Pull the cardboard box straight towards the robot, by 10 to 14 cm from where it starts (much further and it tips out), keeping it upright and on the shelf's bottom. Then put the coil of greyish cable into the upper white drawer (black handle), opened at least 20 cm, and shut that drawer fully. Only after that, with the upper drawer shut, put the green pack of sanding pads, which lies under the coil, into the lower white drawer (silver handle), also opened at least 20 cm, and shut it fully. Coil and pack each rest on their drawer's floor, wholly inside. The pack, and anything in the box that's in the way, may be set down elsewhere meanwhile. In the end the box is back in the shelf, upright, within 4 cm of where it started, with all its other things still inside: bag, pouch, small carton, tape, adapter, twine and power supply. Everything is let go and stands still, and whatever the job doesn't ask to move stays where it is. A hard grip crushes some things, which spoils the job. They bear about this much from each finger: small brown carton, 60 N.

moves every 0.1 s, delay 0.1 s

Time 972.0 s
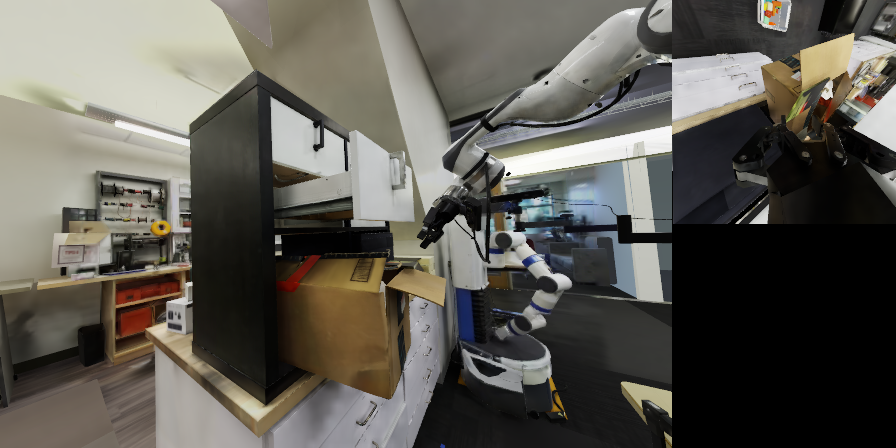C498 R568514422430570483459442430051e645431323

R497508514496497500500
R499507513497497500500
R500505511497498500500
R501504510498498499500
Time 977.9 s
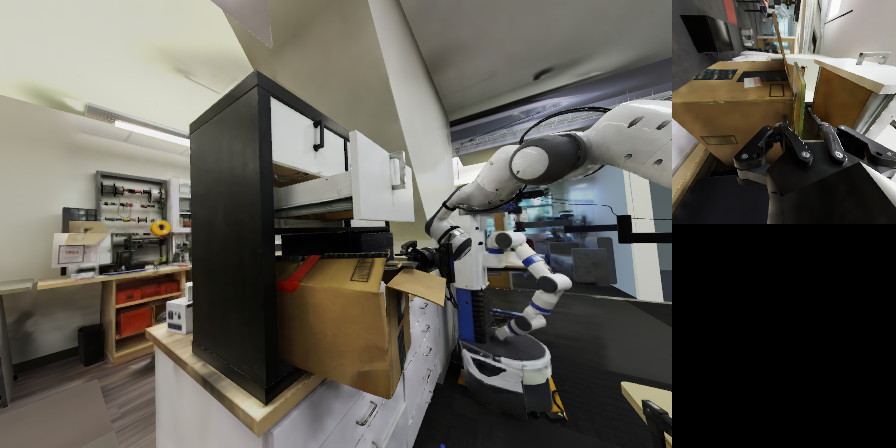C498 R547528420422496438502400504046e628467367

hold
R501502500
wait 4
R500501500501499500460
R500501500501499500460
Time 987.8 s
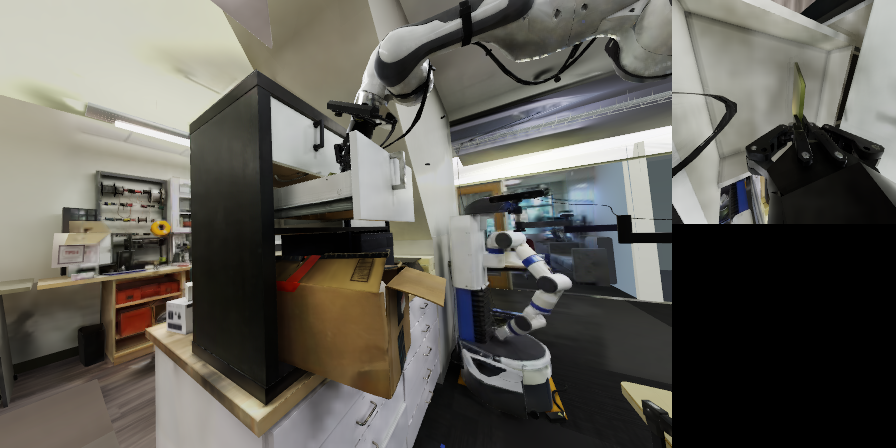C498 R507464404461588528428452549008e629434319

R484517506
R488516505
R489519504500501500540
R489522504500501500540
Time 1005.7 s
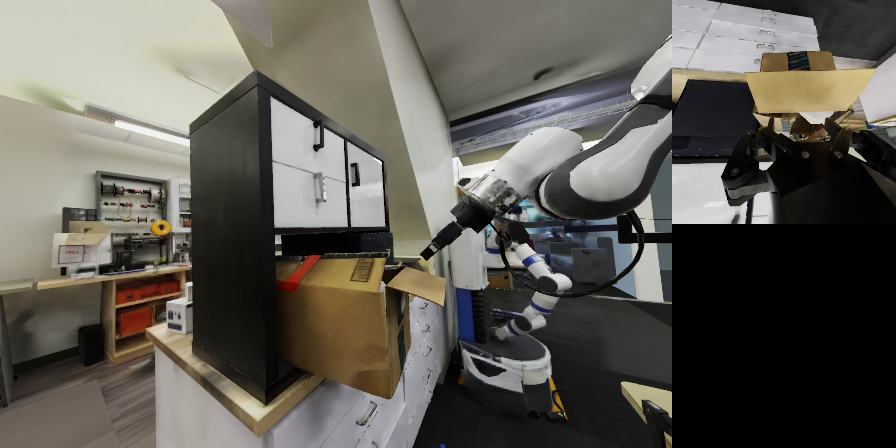C498 R552523383436567539448500414088e670430304

R485539510502503504500
R486536512502504503500
R490524512502503502500
R489516514502503501500
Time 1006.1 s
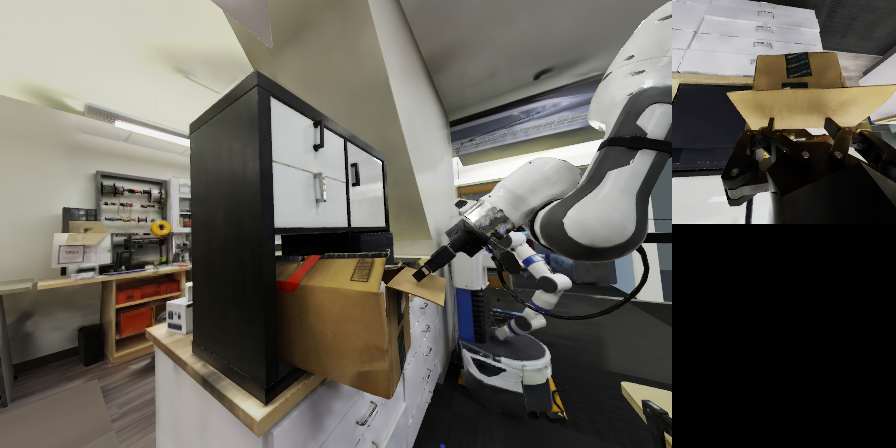C498 R547534384435564540447499415088e654429312

R488510516501503501500
R492505514
R492504514
R492505513
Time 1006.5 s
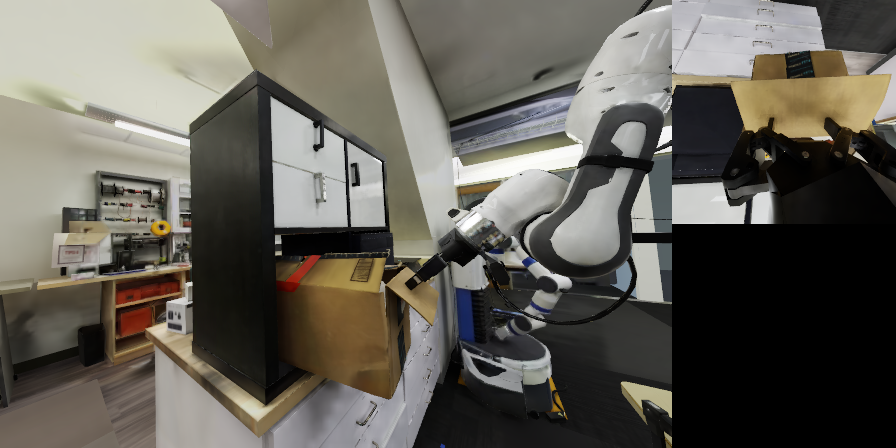C498 R544538386435564541446499416088e644429315

R493505512
R493504512
R492504512
R492503513
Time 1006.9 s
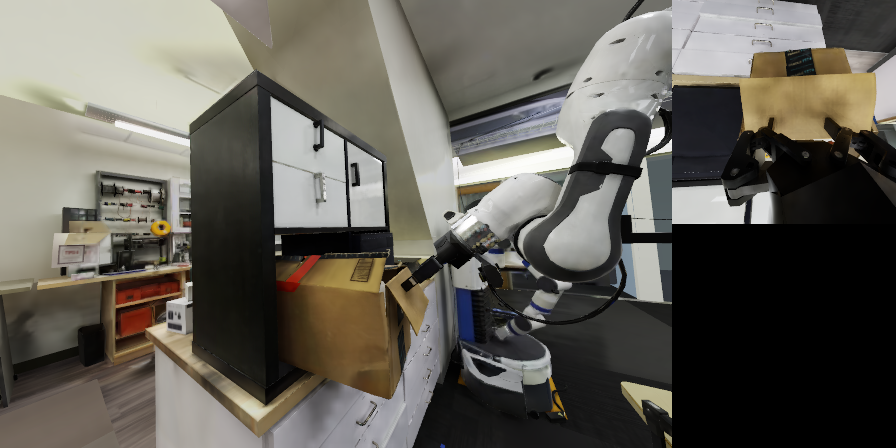C498 R542539387435564542445499416088e641430316

R491502513
R490501514
R491501514
R492500513
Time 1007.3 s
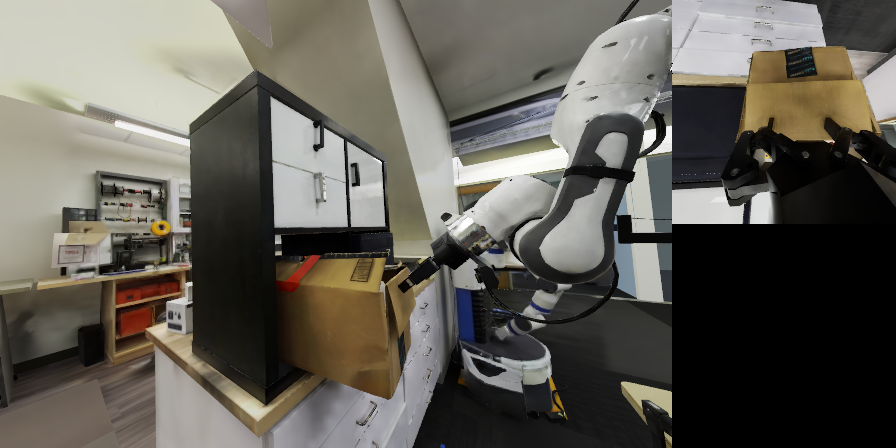C498 R540540388435564541446499416088e639430316

R494500513
R495499512
R495499512
R495499512
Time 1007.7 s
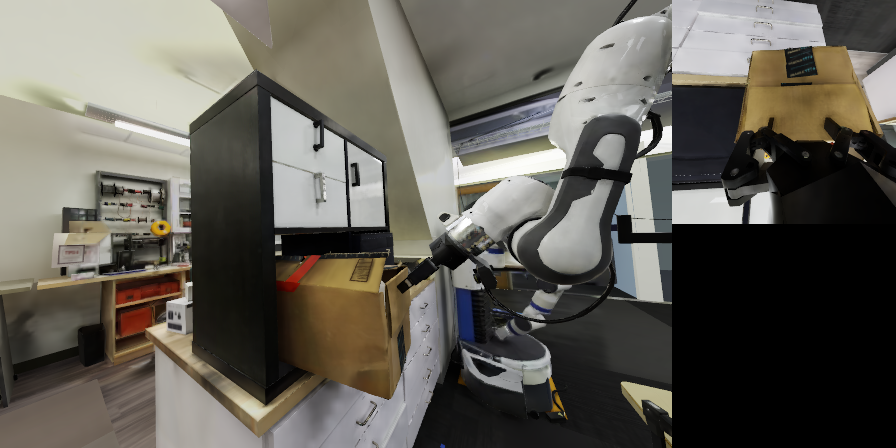C498 R540540388435564541446499416088e638431317

R495499512
R495499512
R495499512
R495499512
R495499512
R495499512
R495499512
R495499512
R493499514
R490499516
R490499516
R491499516
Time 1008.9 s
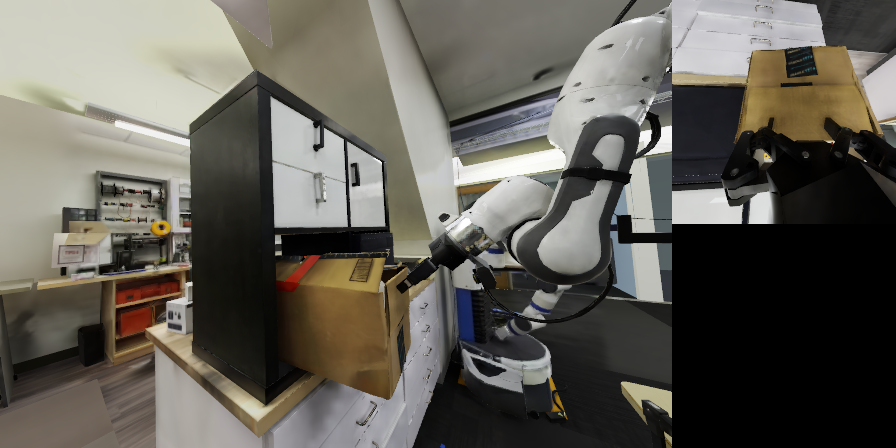C498 R539540388435564541446499416088e638431317

R490498517
R488497519
R489497518
R490497518
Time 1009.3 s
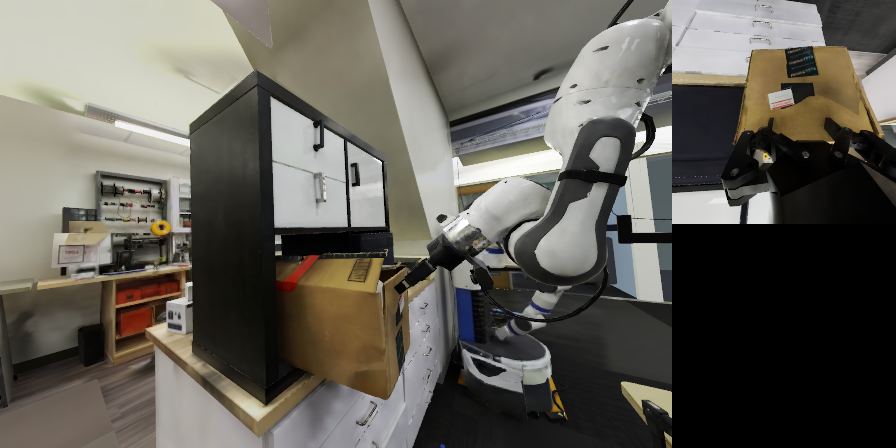C498 R538541388435564541446499416088e637431317

R490496520502502501500
R488496521502502501500
R489496521502502501500
R491496521502503501500
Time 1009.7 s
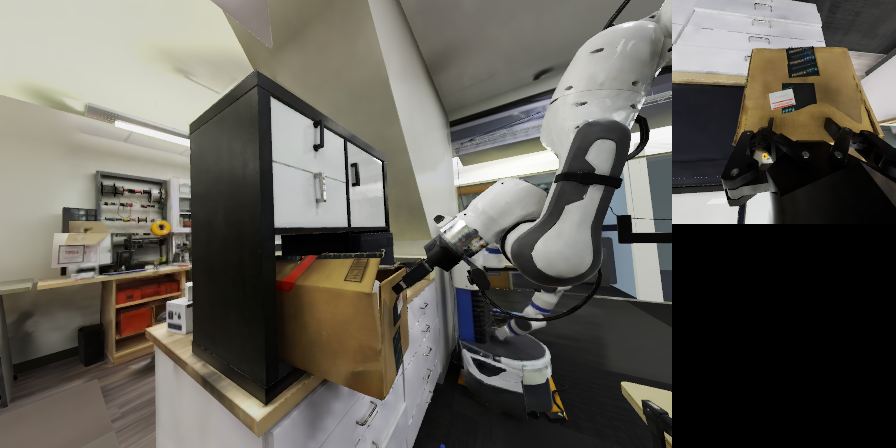C498 R536541388435564540447499415088e635431317

R491495522502503501500
R489495523502503501500
R489495523502503501500
R489495523501503501500
R487495525502503501500
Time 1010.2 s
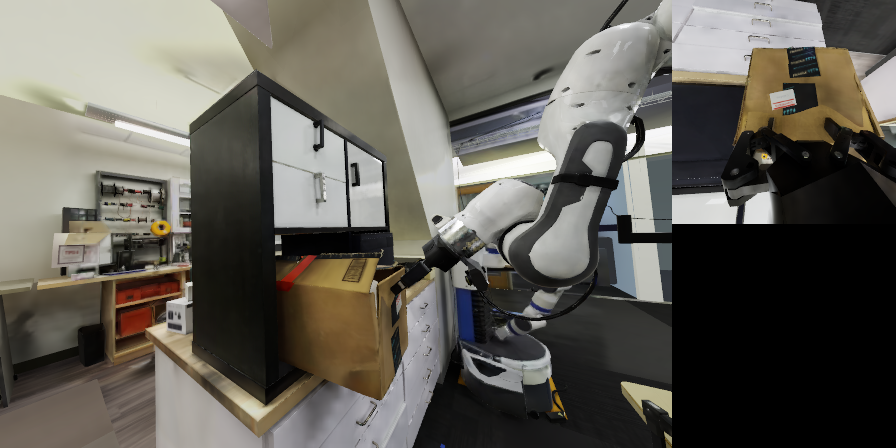C498 R536541389435564540447499415088e634432318

R485494527502503501500
R485494527502503501500
R485494527503503501500
R483494529503503501500
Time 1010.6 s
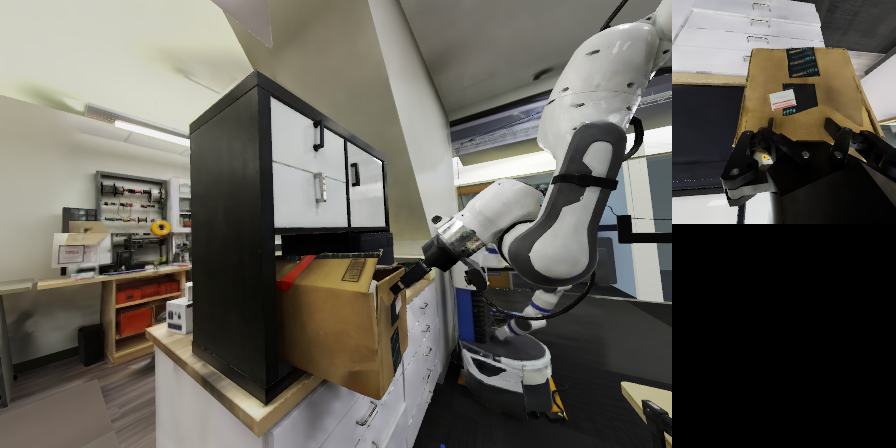C498 R535541389435565540447498415088e634432318

R482494530503503501500
R484494526502503501500
R488494523502503501500
R488494522502502501500
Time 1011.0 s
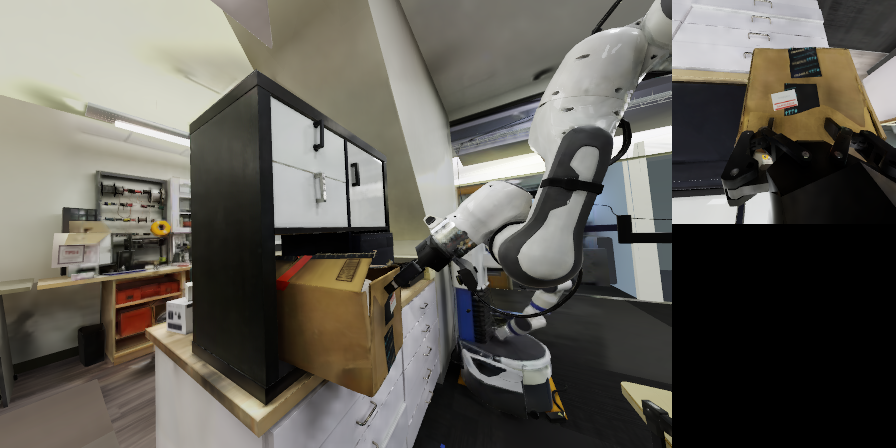C498 R532541391435564541447499415088e631433319

R488494522502502501500
R489494521502502501500
R490494520502502501500
R489493520502502501500
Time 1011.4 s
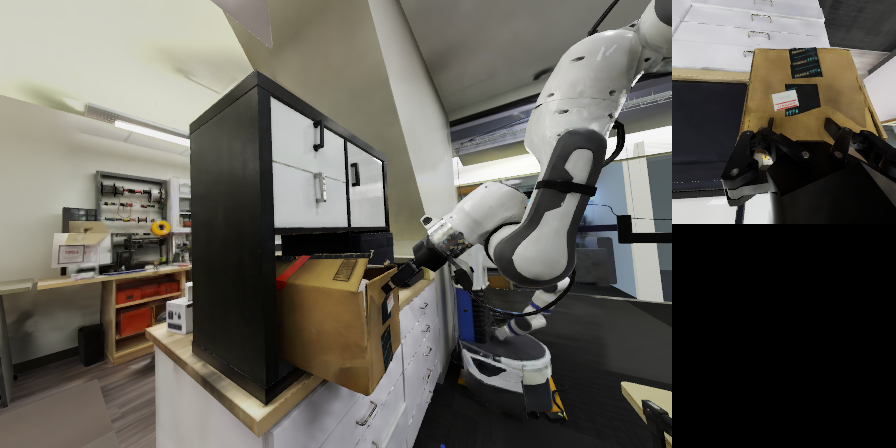C498 R531542392435564541446499416088e630433319

R487493521
R488493521
R489493520502502502500
R488493520502502502500
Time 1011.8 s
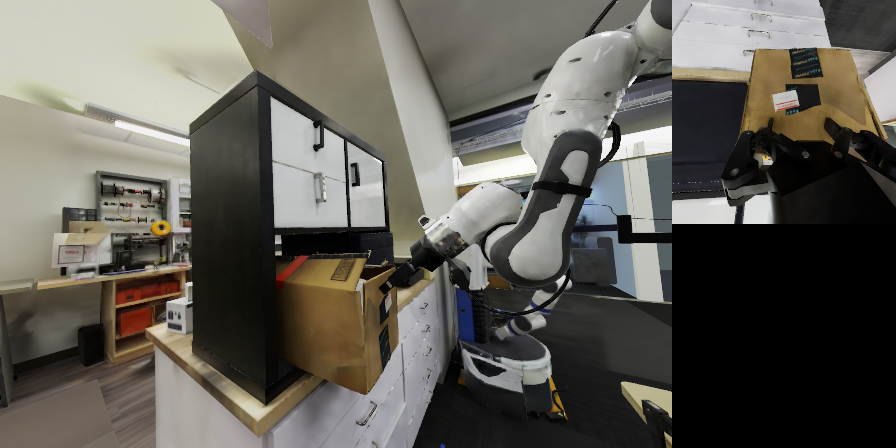C498 R530542393435565541446500416088e629434319

R486493521502502502500
R487493521
R489493520
R488493520
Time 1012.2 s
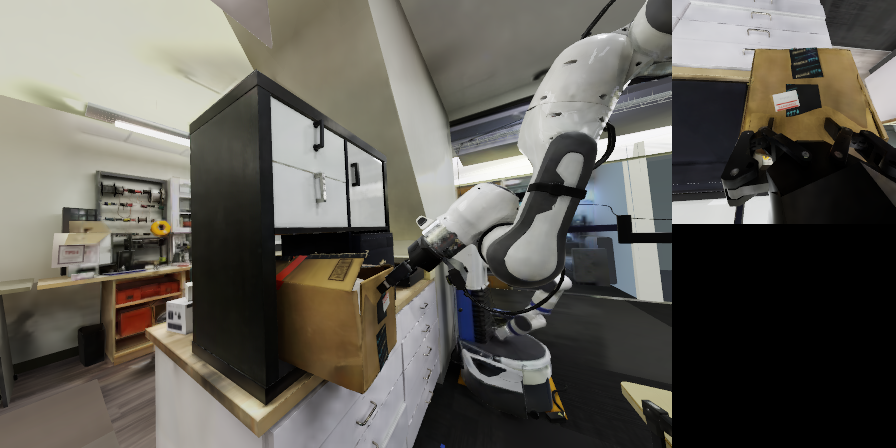C498 R529542394435564541446499416088e628434320

R486493521
R487493520
R488493519
R487493520
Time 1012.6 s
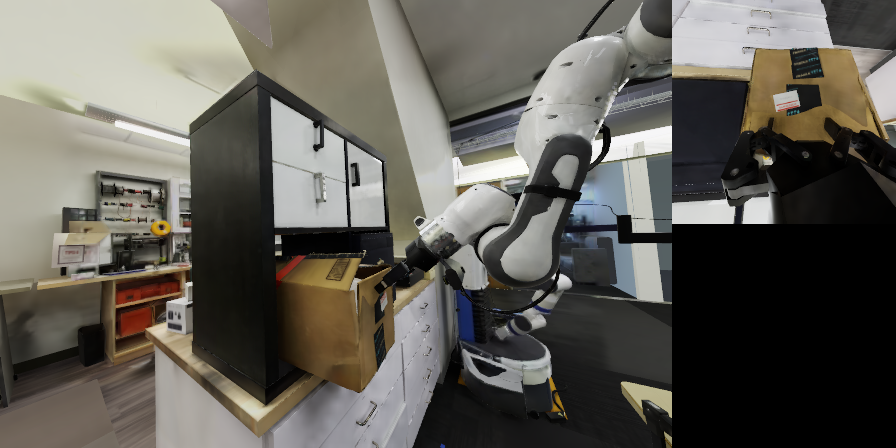C498 R528542395435564541446499416088e627435320

R486492521
R487492520
R488492519
R487493519
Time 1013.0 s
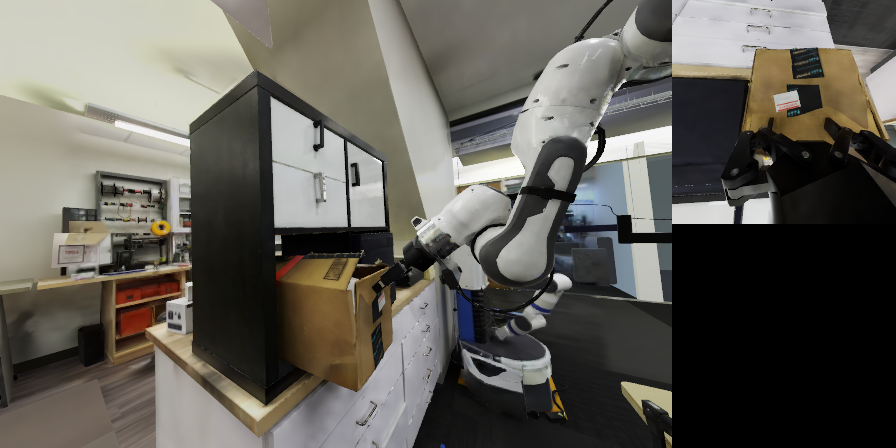C498 R526542396435564541446499416088e626435321

R486493520
R487493520
R488492519
R487493520
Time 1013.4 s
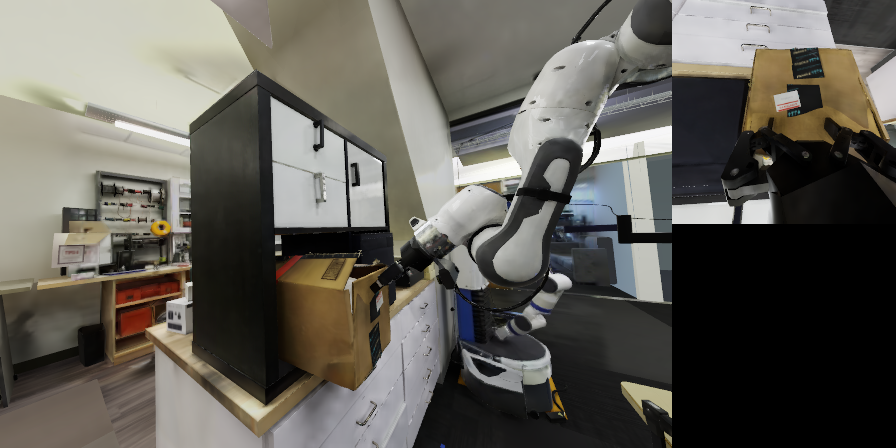C498 R525542397435564541446499416088e625435321

R485493520
R486493519
R487493518
R487493519
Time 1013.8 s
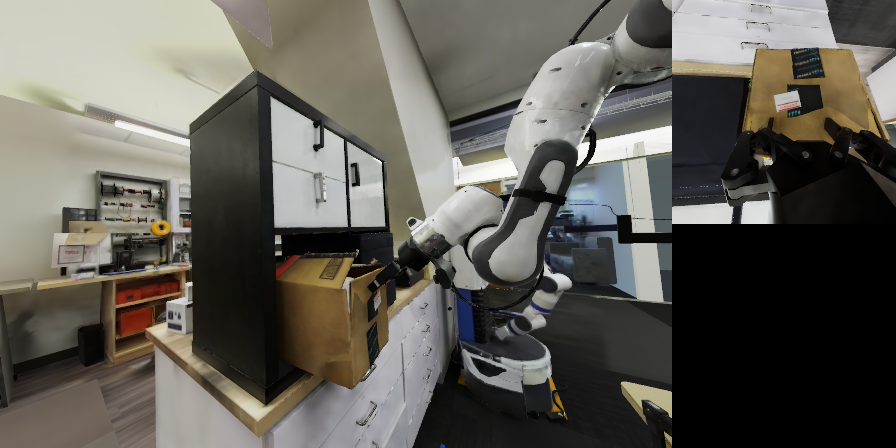C498 R524542398435564541446499416088e624436322

R485493520
R486493519
R487493518
R487493519
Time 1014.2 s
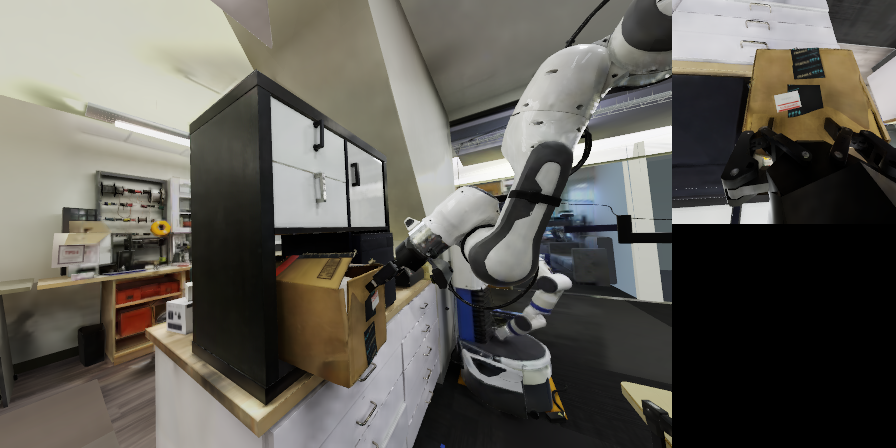C498 R522542399436564541446499416088e623437322

R485493520
R486493519
R487492518
R486492519
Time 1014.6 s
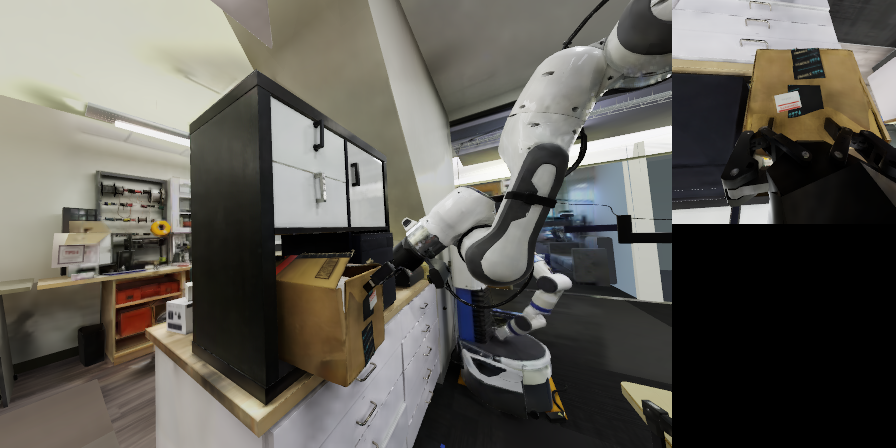C498 R521542400436564541446500416088e622437323

R485492519
R486492519
R488492518
R487492518
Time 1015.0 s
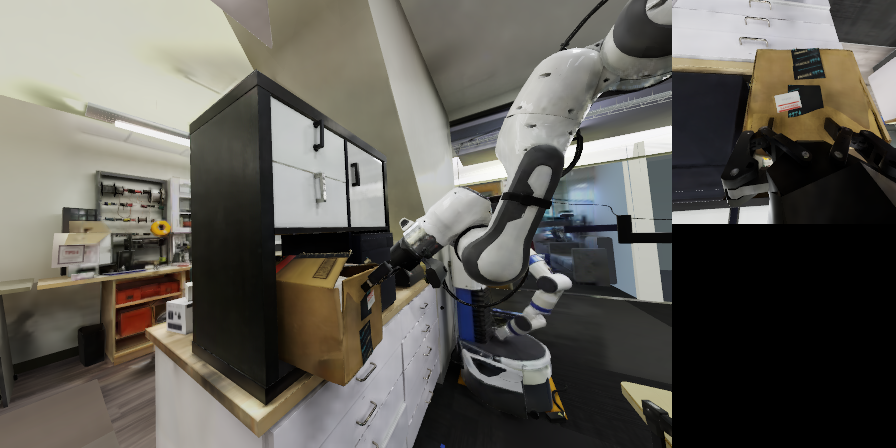C498 R520542401436564541446500416088e621438323

R485492519
R486492519
R487492518
R488492517
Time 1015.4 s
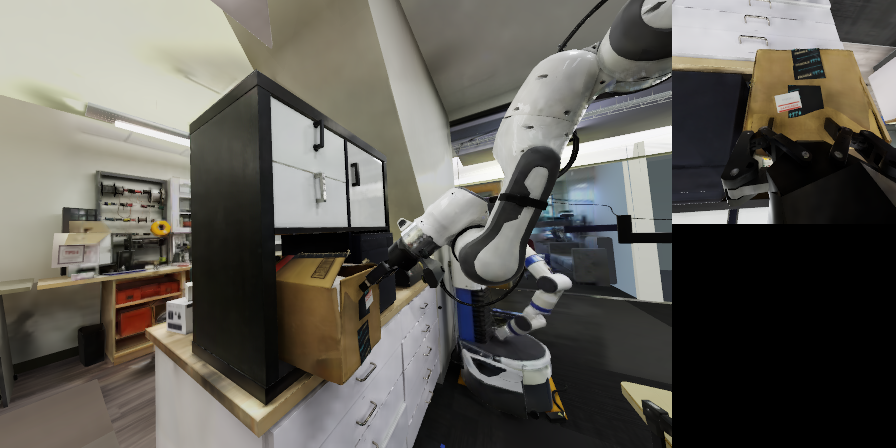C498 R519542402436564541446500416088e620438324

R487492518
R486492519
R486492519
R487492518
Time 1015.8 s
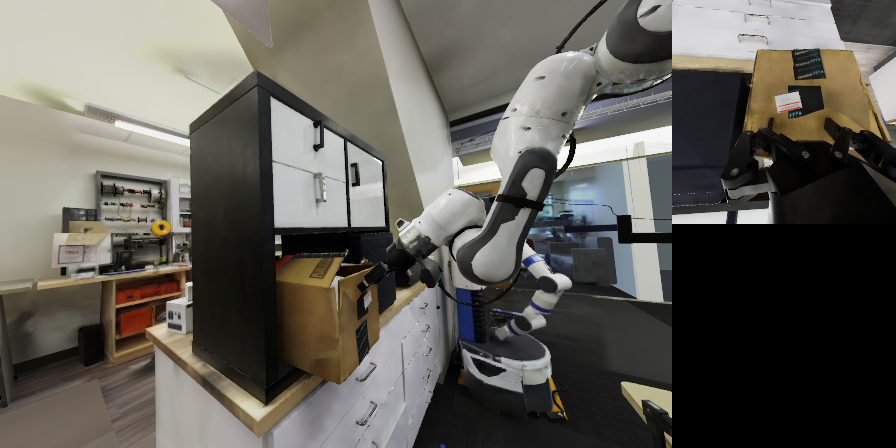C498 R518542402436565541446500416088e620439324

R488491517
R490491516
R490491515
R491491515
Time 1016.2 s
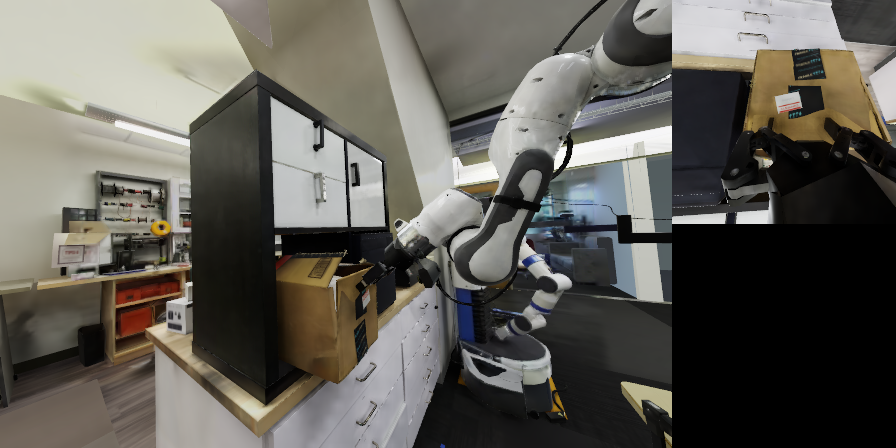C498 R517542403436565541446500416088e619439325

R491491515
R491491515
R491491515
R491491515
R491491515
R491491515
R491491515
R491491515
R491491515
R491491515
R489491517
R486491518
R486491519
R486491518
R488491517
R489491516
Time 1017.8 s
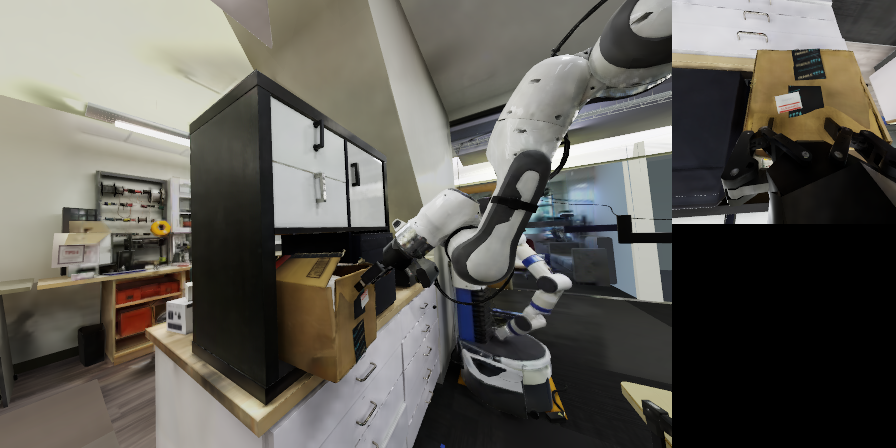C498 R516542404436565541446500416088e619439325

R490491516
R491491515
R491491515
R491491515
R491491515
R491491515
R491491515
R491491515
R491491515
R491491515
R490491516502502502500
R488491517502503502500
R488491518502504502500
R488491517502505502500
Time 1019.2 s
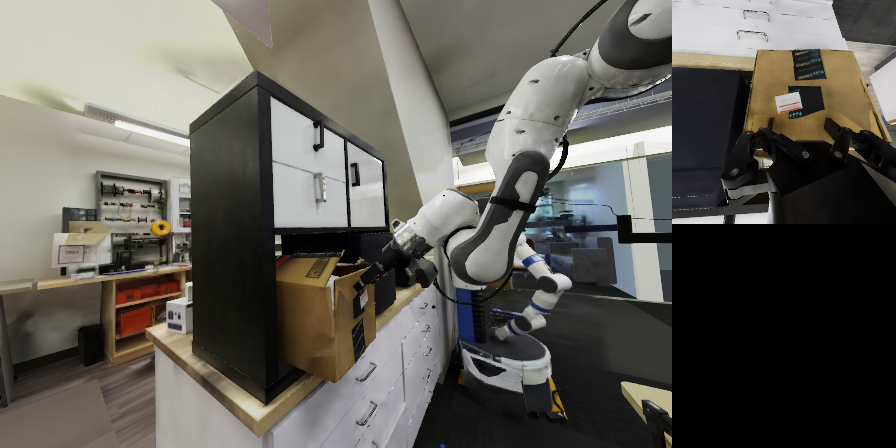C498 R515542404436565541446500416088e618440326

R487491518502505502500
R486491520502506502500
R488491521502506502500
R490490521502506502500
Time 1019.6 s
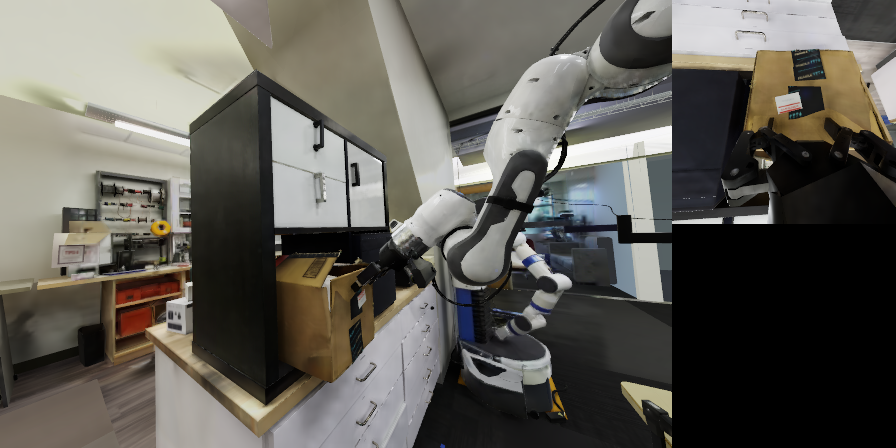C498 R513543404437565542444499417088e617440325

R491491523503505501500
R491491524503505501500
R492490524503505501500
R493491523503505501500
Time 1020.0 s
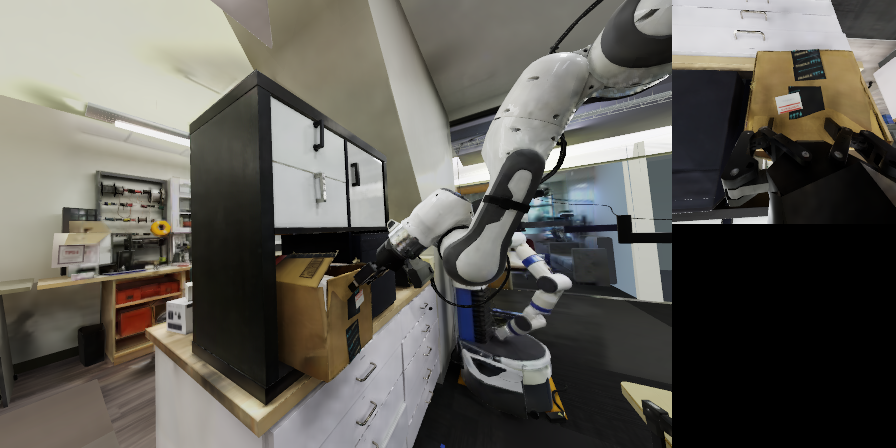C498 R512543404437565543442499418088e616440324

R493491524503504502500
R492491524503504502500
R493491524503504502500
R494490524503504502500
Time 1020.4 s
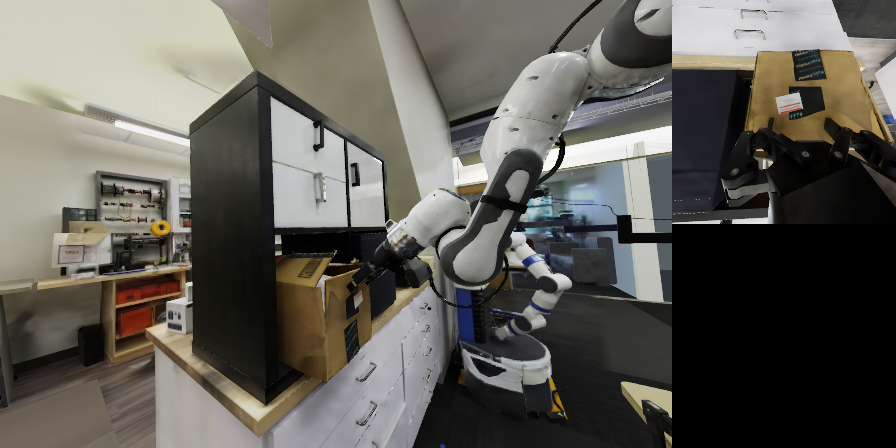C498 R511543404438565543442499419088e615441324

R494490523503504502500
R495490523503504502500
R495490522503504502500
R495490522503504502500
R495490522503504502500
R496490522503504502500
R496490522503504502500
R496490522503504502500
R496490522503504502500
R496490522503504502500
R496490522503504502500
